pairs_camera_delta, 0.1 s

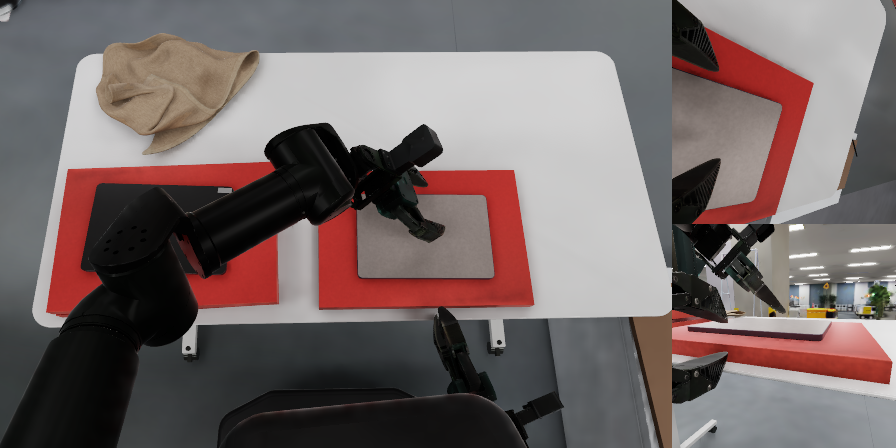R 181 162 843, -26 -82 52, 5 52 85, 37. L 195 -27 901, 71 21 68, 23 84 -50, 95. Camera 884, 2 -33 -95

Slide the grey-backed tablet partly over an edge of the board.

R: position x=-3 y=-4 z=+1 rotation rx=+0.3 ry=-0.2 rz=+0.0 grip=+1 | L: position x=+1 y=+2 z=+5 rotation rx=+1.6 ry=-0.1 rz=+1.7 grip=+1
